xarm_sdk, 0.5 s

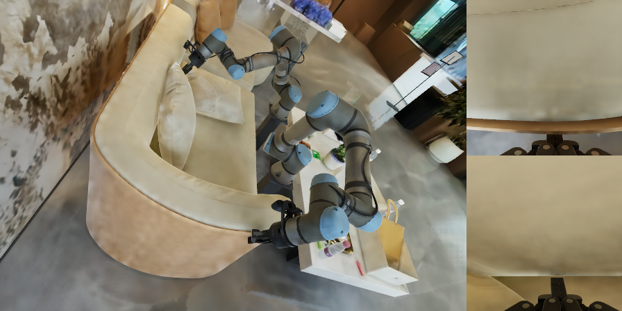R 758 132 588, 39 41 -83, 5 -90 -42, 0. L 304 892 647, 25 -14 -96, -96 -20 -22, 0. Camera 666 1246 1328, -25 -69 -68, -89 -10 44
right.set_servo_cartesian([758.4, 131.7, 588.4, -152.8, -21.8, -7.8])
right.set_gripper_position(0)
left.set_servo_cartesian([304.2, 891.9, 647.4, -167.3, -10.7, -80.6])
left.set_gripper_position(2)

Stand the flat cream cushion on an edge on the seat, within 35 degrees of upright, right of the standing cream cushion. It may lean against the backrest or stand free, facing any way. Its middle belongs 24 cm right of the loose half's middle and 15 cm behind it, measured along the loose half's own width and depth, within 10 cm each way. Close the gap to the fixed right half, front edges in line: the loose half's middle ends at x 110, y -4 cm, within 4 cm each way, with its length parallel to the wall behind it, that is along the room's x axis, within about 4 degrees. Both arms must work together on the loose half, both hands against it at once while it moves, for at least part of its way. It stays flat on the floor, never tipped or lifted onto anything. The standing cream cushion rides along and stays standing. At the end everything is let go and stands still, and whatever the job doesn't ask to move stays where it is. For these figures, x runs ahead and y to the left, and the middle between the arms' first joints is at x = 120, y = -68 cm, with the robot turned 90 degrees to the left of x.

right.set_servo_cartesian([769.2, 120.0, 591.7, -152.8, -22.6, -8.5])
right.set_gripper_position(2)
left.set_servo_cartesian([314.2, 882.5, 649.6, -167.0, -11.3, -81.1])
left.set_gripper_position(0)
